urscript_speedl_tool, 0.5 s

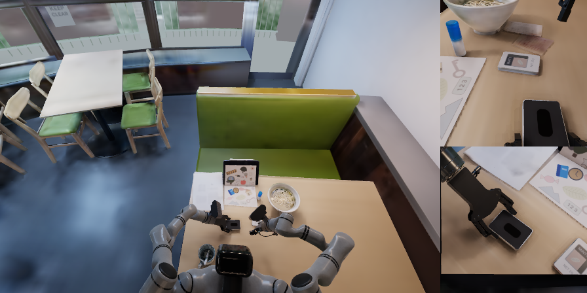R 231 1167 386, -21 95 25, 76 0 65, 65. L 87 1268 441, 70 71 6, 8 0 -100, 64. Camera 1288, 2 76 65, 100 -2 0

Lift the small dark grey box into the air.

speedl(in_tool([0.000, 0.000, 0.000, 0.00, 0.00, 0.00]), a=5) # right
rq_move(0) # right
speedl(in_tool([0.000, -0.001, 0.000, 0.00, 0.00, 0.00]), a=5) # left
rq_move(157) # left
